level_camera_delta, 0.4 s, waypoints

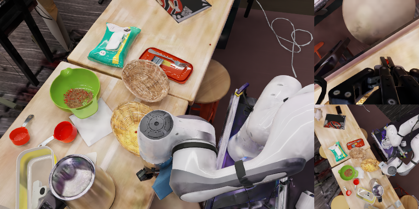R -7 807 227, 0 100 -2, -82 -2 -57, 5. Camera 848, 0 86 52, 100 1 0

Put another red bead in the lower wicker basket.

R505457502503498500495
